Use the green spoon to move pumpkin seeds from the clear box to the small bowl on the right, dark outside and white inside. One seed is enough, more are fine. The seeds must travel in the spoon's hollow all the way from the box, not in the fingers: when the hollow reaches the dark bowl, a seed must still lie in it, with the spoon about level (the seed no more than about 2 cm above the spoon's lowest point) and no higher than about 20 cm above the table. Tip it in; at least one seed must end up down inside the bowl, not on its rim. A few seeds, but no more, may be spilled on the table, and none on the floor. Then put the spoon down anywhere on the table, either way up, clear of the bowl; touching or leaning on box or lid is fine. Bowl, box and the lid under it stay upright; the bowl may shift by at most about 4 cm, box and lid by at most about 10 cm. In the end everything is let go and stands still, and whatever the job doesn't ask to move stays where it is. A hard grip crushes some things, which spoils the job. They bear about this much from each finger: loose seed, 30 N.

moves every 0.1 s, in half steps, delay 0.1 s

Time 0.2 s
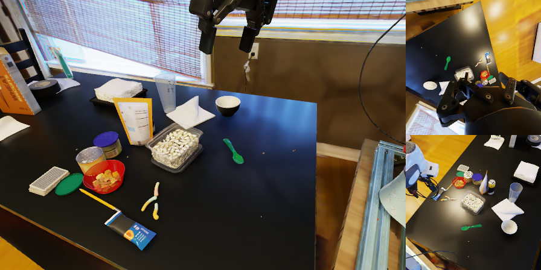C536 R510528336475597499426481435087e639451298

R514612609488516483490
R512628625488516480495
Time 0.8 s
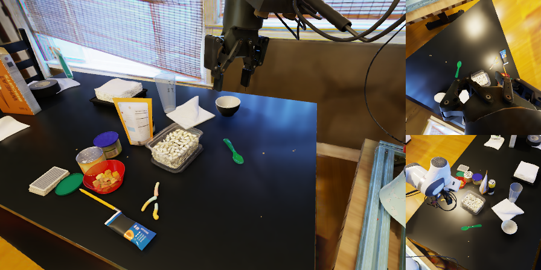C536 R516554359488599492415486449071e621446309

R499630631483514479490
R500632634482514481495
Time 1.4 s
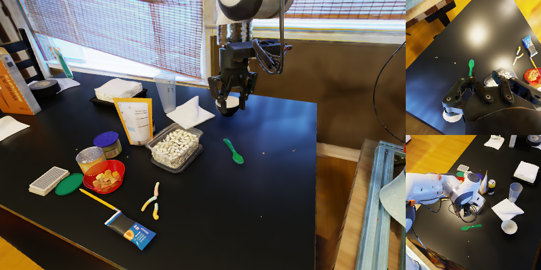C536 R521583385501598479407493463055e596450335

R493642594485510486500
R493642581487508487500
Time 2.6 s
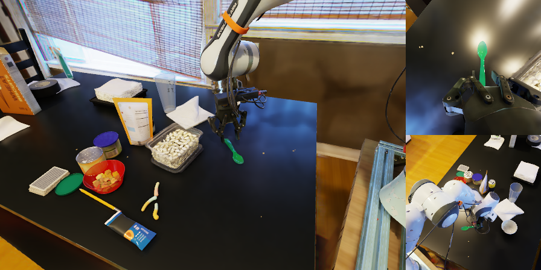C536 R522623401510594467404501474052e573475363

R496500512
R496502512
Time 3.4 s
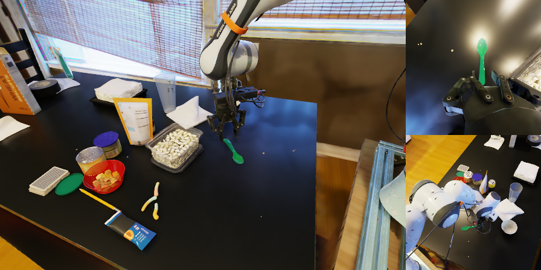C536 R521623403509594468403500474052e573476364

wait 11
R501504498
R500510500
R500512500
R500518500
R499524502
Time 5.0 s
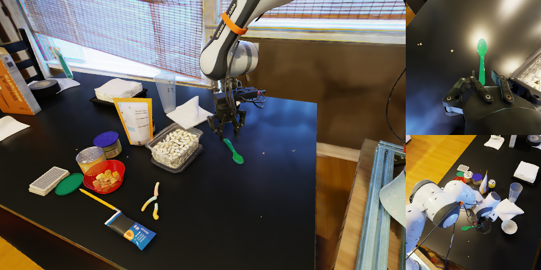C536 R521623403509594467403500474052e573476364

R498524503
R496526505
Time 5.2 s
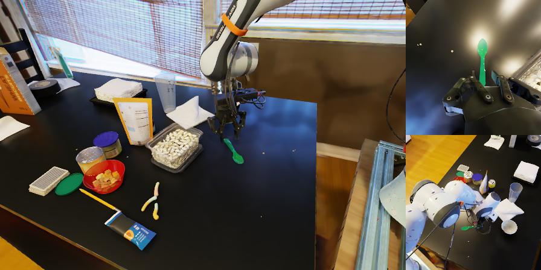C536 R521624403510594467404501474052e573476364

R494528508
R494526508
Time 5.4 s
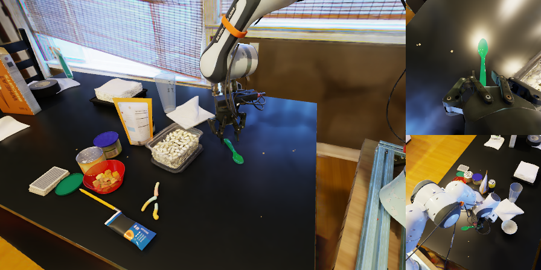C536 R522625402510594466404501474052e572477365

R493528509
R493528509
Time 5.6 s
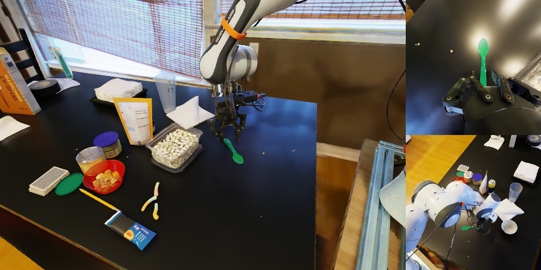C536 R522626402510593466404501474052e572478365

R493528509
R493528509
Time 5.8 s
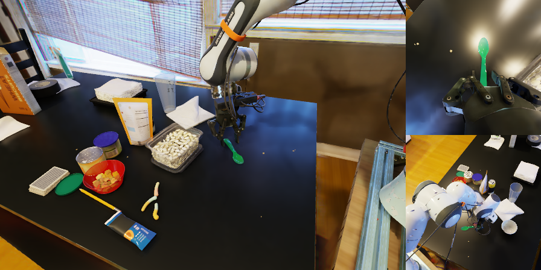C536 R522628402510593466404501474052e571479366

R493530509
R491528511
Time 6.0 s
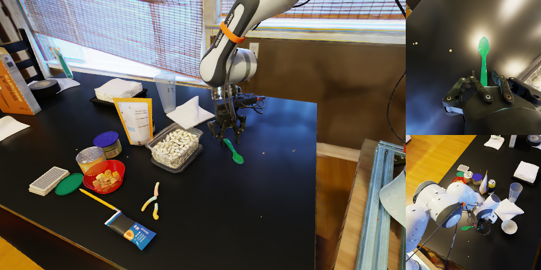C536 R522629402510593466404501474052e571479366

R491530511
R491530511
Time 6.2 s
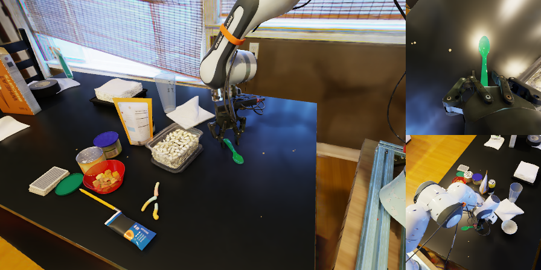C536 R522630402510593466404501473052e571480366

R493530509
R500500500500500500500
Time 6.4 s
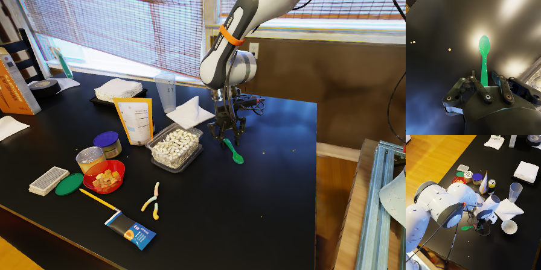C536 R522630402510593466404501473052e571480367

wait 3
R498496499
R497492500
R497492500500500500460
R498492499500500500460
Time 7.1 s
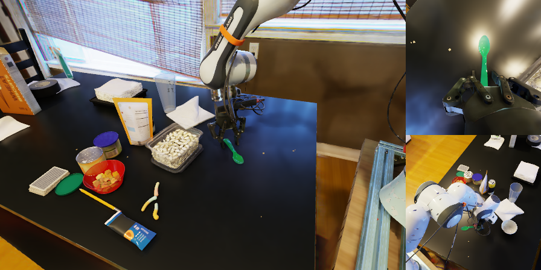C536 R522630402510593466404501473051e571480367

R498494499500500500460
R500496497500500500462
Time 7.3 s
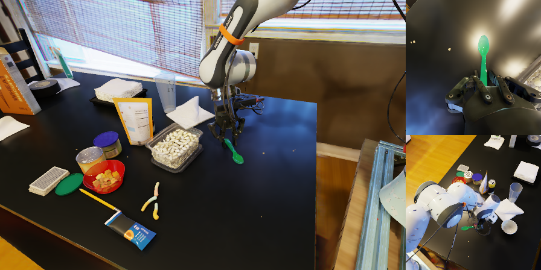C536 R521630402510593466404501473033e571480367

R502498497500500500472
R502498497500500500482
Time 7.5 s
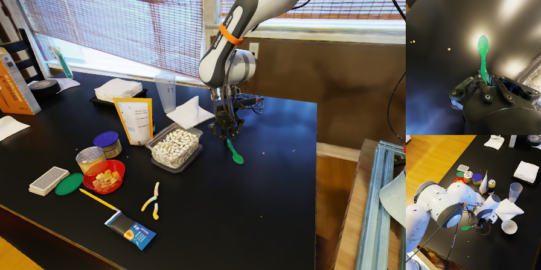C536 R521629403510593465404501473018e571480367

R502498497500500500483
R502498497500500500483
R502498497500500500483
R502498497
R502498497
R502498497
R502498497
R502492497
R503484500
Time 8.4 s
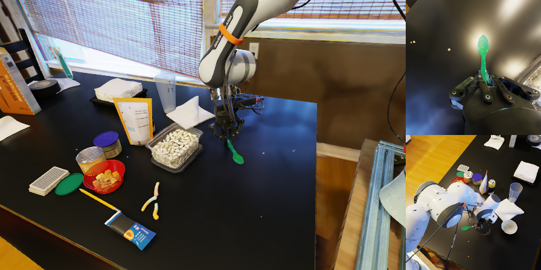C536 R521629402510593465404501473017e571480366

R499454502503504500490
R494424505507508501490
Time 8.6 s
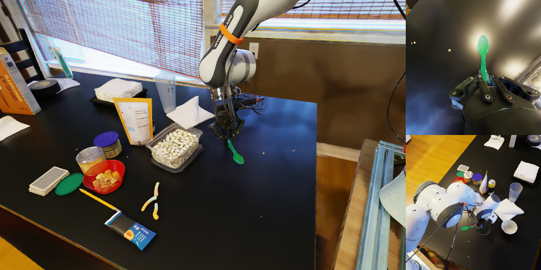C536 R521629402510593465404501473017e571479366

R477394510519522502490
R463376515530538503490
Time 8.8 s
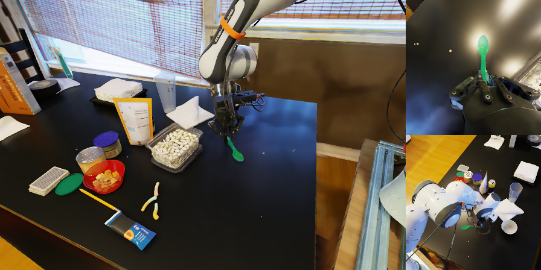C536 R520624403509594467403500475017e572477364

R452376516539548502490
R447386517544552502490
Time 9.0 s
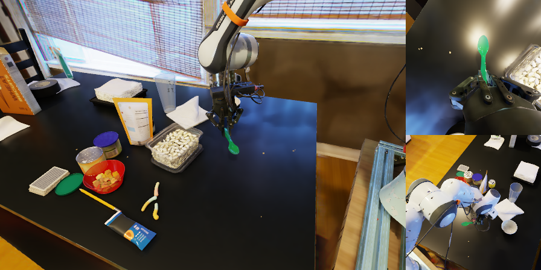C536 R517615404506596472401501483017e575471360

R442404519547554498490
R442418523548554497490
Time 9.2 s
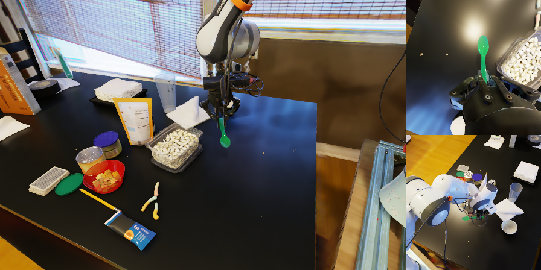C536 R513606405502598481400502497017e576466354

R440432529549554495490
R434442533549554492490
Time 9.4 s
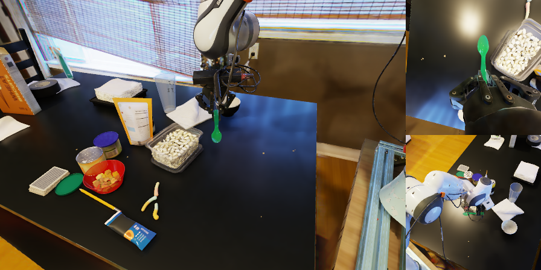C536 R508600406502600491401503510017e577462348

R432450536547554491490
R425456541549554490490
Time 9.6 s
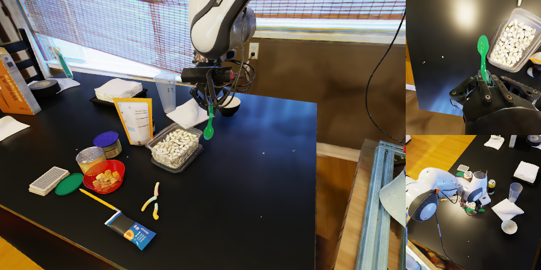C536 R504595407505600502403504524017e576461344

R423462544545552487490
R424468545542550485490
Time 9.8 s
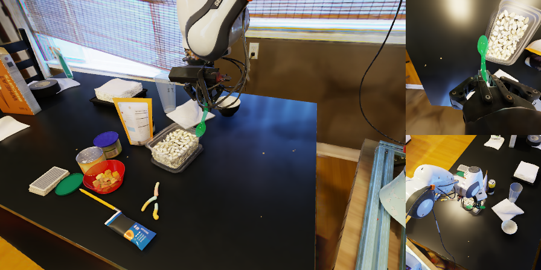C536 R500591408508599512407503537017e574461341

R430480544535542487490
R438488543533534487490
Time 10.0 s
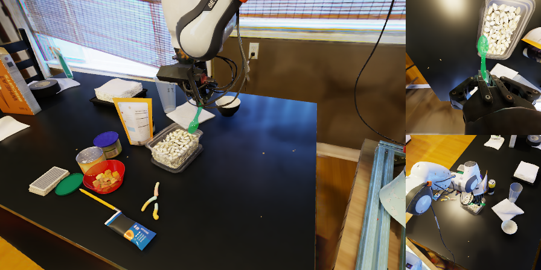C536 R496588409513597519412502548017e571462338

R452498539523522490490
R463500535519514492490
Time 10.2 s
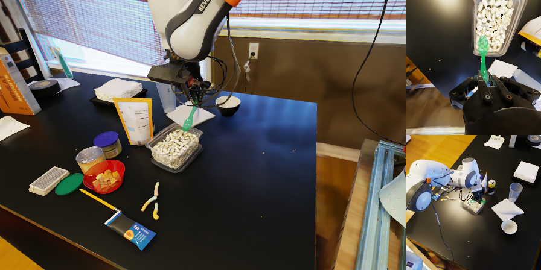C536 R493587411517596524417501555017e567464337

R474502530514508495490
R479500527511504496490
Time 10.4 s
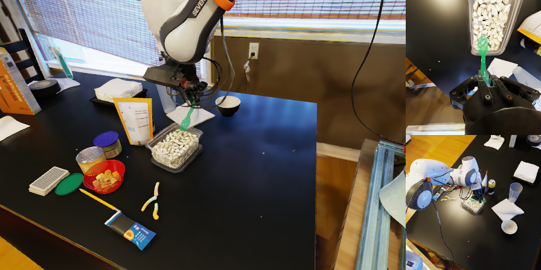C536 R491587412519595525418501558017e565466337

R481500521510502497490
R481498518508502496490
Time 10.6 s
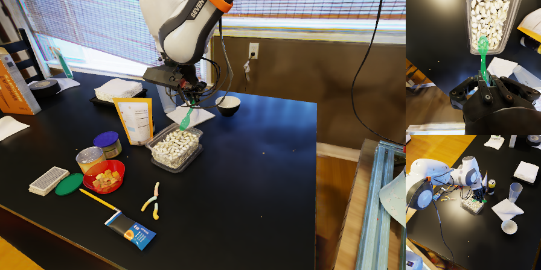C536 R491587413520594526419501559017e565467337

R483500512507502498490
R487502507
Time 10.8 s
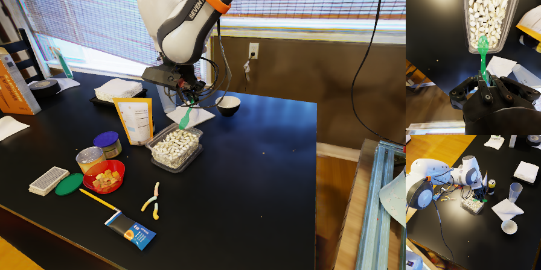C536 R490587414521594528419500559017e564467337

R494504505
R499502504
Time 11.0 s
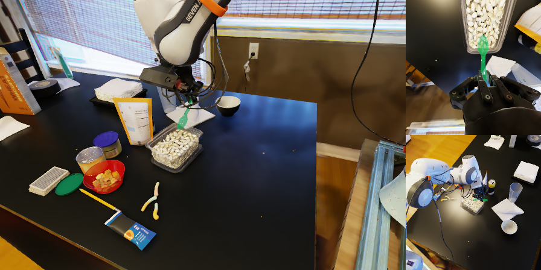C536 R489587414521593529419500559017e562468337

hold
R503498500
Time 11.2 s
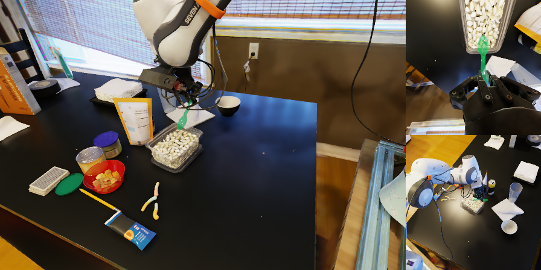C536 R489588415521593529420500559017e562469337

R502498497
R502498497
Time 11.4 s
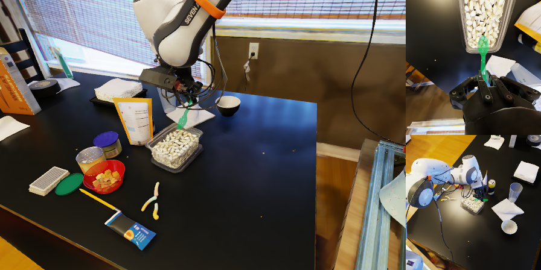C536 R489588415521593529420500559017e562469337

R502498497
R502498497
R502498497
R502498497
R502498497
R502498497
R502498497
R502498497
R502498497
R502498497
R502500497
R502500497
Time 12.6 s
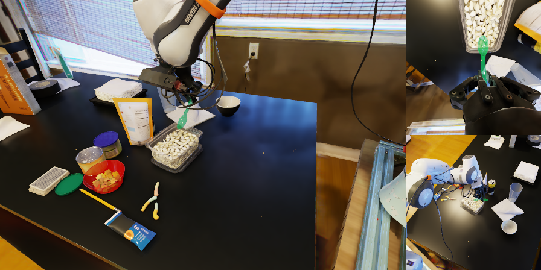C536 R489587415521593529420500560017e562469337

R502502497
hold
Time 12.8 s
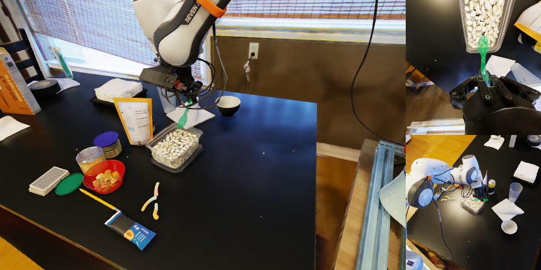C536 R489587415521593529420500560017e562469337

hold
hold
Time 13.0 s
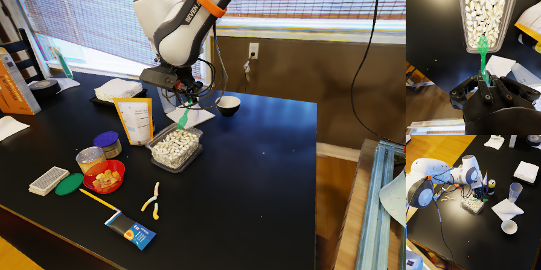C536 R489587415521593529420500560017e562469337

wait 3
R501506516512498491490
R502514530522500484490
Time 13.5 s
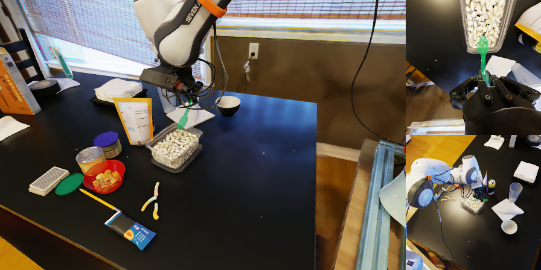C536 R489587415522593529420500559017e562469337

R500526526530500478490
R492538517537502475490
